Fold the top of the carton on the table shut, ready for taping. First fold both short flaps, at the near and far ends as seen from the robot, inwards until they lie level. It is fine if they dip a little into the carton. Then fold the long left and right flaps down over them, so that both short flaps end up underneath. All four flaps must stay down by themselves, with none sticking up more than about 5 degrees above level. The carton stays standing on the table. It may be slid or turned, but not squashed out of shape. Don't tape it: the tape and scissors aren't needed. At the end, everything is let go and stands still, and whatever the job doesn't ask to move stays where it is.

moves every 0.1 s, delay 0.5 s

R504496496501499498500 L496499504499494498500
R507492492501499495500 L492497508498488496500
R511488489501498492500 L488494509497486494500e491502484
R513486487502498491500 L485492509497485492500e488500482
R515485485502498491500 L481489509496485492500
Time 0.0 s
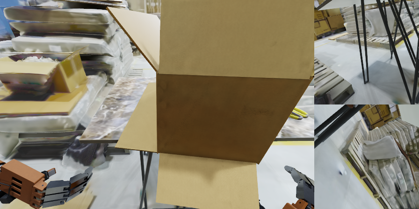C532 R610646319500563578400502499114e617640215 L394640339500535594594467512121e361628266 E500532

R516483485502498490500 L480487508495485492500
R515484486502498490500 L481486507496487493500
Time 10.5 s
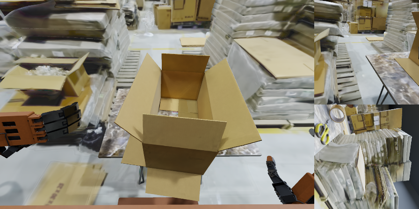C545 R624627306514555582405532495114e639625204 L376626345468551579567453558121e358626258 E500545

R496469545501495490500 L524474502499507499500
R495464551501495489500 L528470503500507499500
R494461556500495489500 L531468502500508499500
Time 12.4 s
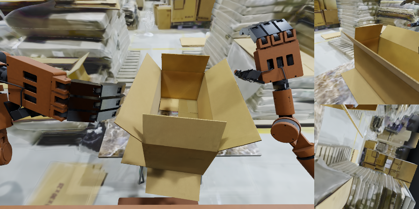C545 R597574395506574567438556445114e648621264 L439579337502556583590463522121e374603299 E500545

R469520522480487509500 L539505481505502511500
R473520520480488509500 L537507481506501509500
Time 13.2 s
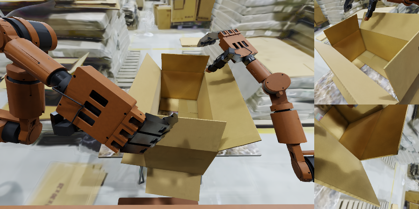C545 R570590420470595512462499408114e622615294 L475580321495548588599491511121e399590311 E500545

Re495500501
hold
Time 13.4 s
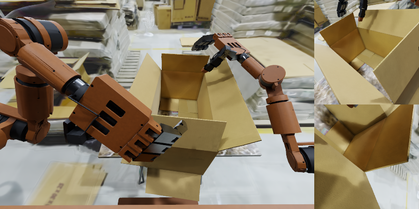C545 R565593422463593497468484406114e619610299 L481582317492545589599496510121e405589312 E500545

hold
hold
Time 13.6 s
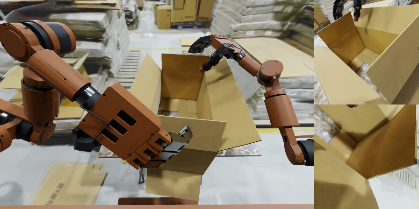C545 R563595424459591488473475407114e617607302 L484584315491543590599500511121e408589311 E500545

hold
hold
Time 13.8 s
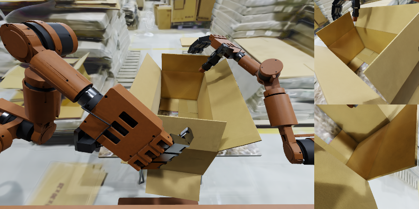C545 R563595424460591487473475407114e616607303 L485584315491543590599500510121e409589311 E500545

R497502492499497499500 L502505504497495501500
R495505485497494497500 L504509507493490503500
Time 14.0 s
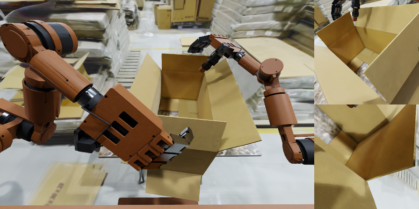C545 R562595424459591487473475407114e616607303 L485584315491543590599500510121e409589311 E500545

R495509472497491494500 L505513516488483503500
R495512461497489492500 L507515523485478503500e514507495
R498510464498490491500 L507513519483477502500e517508494
R501508472499491491500 L507510511482478500500
R502508476500493491500e502503496 L507511508481480500500
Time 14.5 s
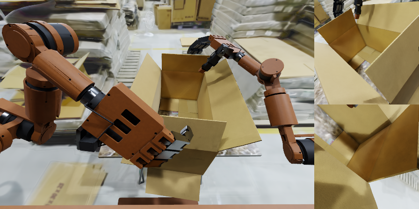C545 R562596422461591485476474407114e617607302 L485586317485546588599502516121e409589311 E500545

R502511478501495491500e499507494 L506513506480480500500
R501513481501496492500 L505514504479481499500
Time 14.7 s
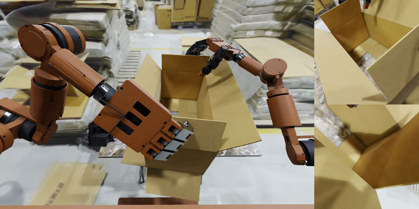C545 R560598415467592480481473406114e619607301 L486589320472554580595506529121e411589311 E500545

R500514483500497493500 L505514502480483498500
R500514487500498494500 L505513500480484498500
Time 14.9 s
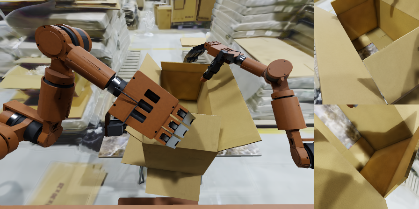C545 R560600407475594476487472405114e622608300 L487591324459563565589513544121e414591310 E500545

R499515490500498494500 L504512499481485498500
R497514493500499495500 L503511499483487497500
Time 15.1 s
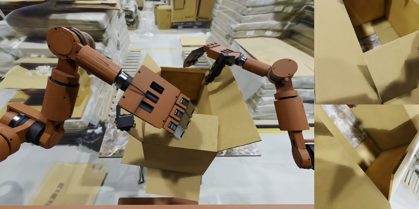C545 R560602403483596476489474404114e623609299 L489594325450572548581520555121e415592309 E500545

R496512495500499496500e491506497 L502510499484488497500
R496510496500499497500e489505498 L501508499487491497500
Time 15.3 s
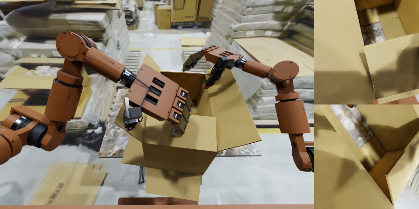C545 R560604399489596476491475404114e623611297 L490597326445579528573529562121e416594308 E500545

R495508497499500498500 L501507500490493497500
R498504499 L501504500494496498500
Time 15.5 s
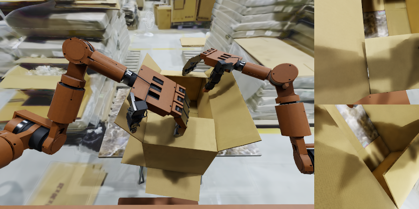C545 R560608396493597476491476403114e624612296 L491599325444582509566537565121e416597306 E500545

hold
hold
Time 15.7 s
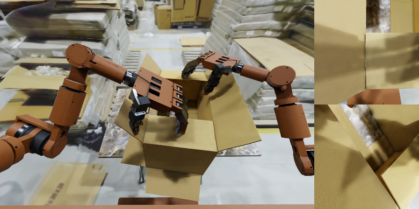C545 R560611395497597476491476403114e623613295 L491602325446584493561544566121e415600305 E500545

hold
R504491498501501506500 L496490504499497496500
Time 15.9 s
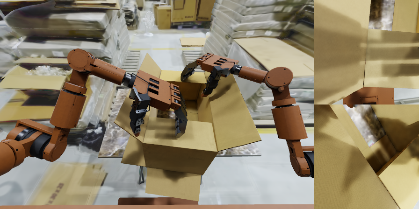C545 R559613394499597476490476403114e622614295 L492603325449584482557549566121e415602303 E500545

R509483497502502512500 L492481508498495491500
R516478495502504517500 L487476513497493486500
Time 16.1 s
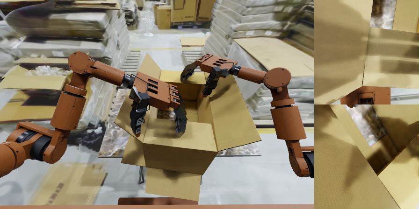C545 R559614394500597476490476404114e621614295 L492604325450584478556550565121e415604303 E500545

R520475494502505521500 L483473515496491483500
R525472491502506523500 L478471518495489481500
R528470488502507525500 L474471520495488480500
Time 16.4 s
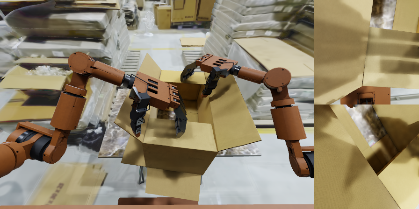C545 R559613393499597476491476403114e621614294 L491603325451584478556550566121e414604302 E500545

R532470487502507526500 L469474521495487480500
R533471485501506527500 L466478521494487479500
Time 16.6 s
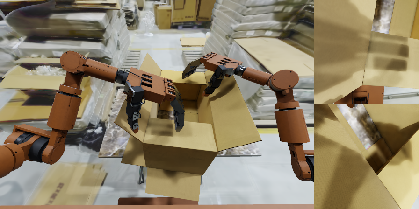C545 R561609393488597477491476403114e623616291 L489599328459588474557546567121e412605302 E500545

R535474482500506527500 L463488521494486479500
R535477480499506526500 L461495520494485480500
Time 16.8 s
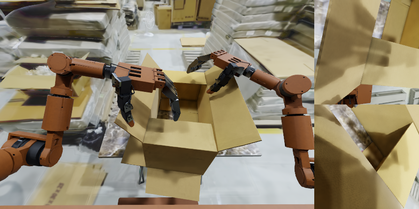C545 R566603391471594479492476403114e625620286 L485592331474591469558541570121e409608300 E500545

R535486478499506525500 L463503517492484481500e507526469
R535493477498506524500e493514461 L464509515491484482500e512525466
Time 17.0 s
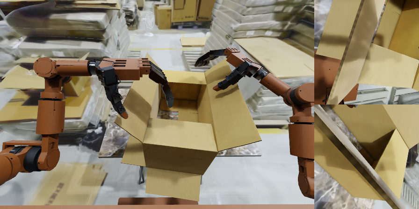C545 R572596388453586483491476403114e625624280 L479586336491593464557534575121e407612298 E500545

R530503475497505522500e492513458 L468518512489486483500
R526511474496505520500 L473522508487487483500
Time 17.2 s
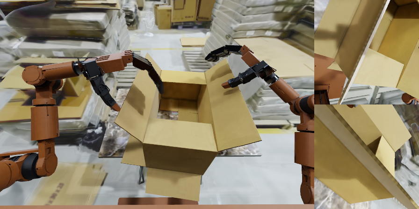C545 R580590385436575486492475404114e625627273 L471582341510591460554529579121e404617293 E500545

R519520474494504520500 L479527505485488483500
R513527474493503519500 L483530503485489484500
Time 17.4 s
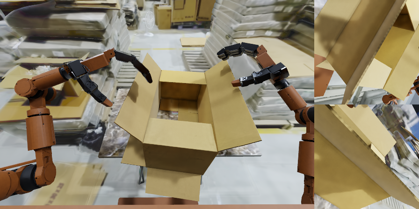C545 R587585381422561488493473404114e623631266 L463581345529586458549525584121e404623287 E500545

R505532474492502517500 L490532500484491485500
R499534475491502516500 L495533498484492486500
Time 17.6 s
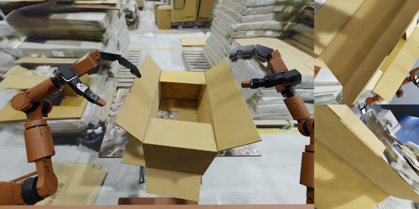C545 R594584376412546491494470405114e621634258 L455584348544578456542525587121e407628280 E500545

R494536478491501515500e482499460 L502531495485494488500
R490536480491500513500e486497464 L508529493486496489500
